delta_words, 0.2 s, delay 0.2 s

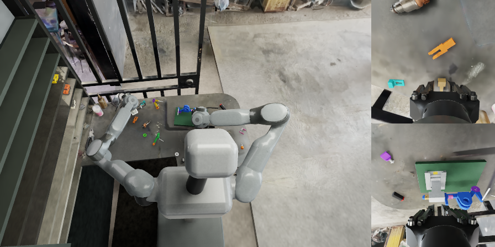R 86 1120 722, 5 76 64, -100 0 8, 20. L -421 1268 822, -25 90 35, -82 0 -58, 35. Camera 1283, 0 87 49, 100 0 0

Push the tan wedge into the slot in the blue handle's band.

R right 0 close 1 L left 4 down 5 away 1 tipaway 0 close 35
